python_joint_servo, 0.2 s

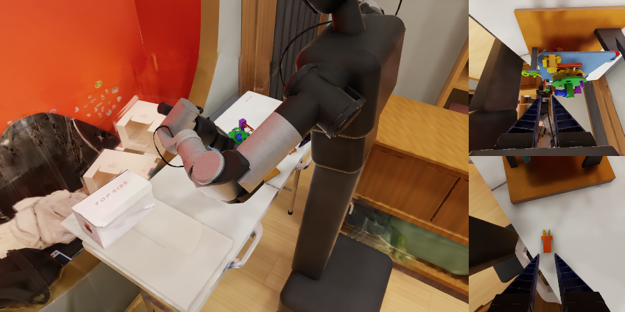R joints -38 -78 101 -132 11 34 -32, 152 -186 40, 27 42 -86, 84 -54 0, 33. L joints -31 56 -27 -100 105 82 -10, 274 112 198, -25 -66 -71, 94 -35 0, 24. Camera -172 843 942, 38 -62 -68, -85 -53 0
right.servo_j([-0.655, -1.363, 1.757, -2.299, 0.185, 0.589, -0.566])
right.gripper.move(0.033)
left.servo_j([-0.538, 0.983, -0.475, -1.742, 1.834, 1.427, -0.172])
left.gripper.move(0.024)

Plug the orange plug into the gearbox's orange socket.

right.servo_j([-0.652, -1.363, 1.754, -2.299, 0.184, 0.589, -0.569])
right.gripper.move(0.034)
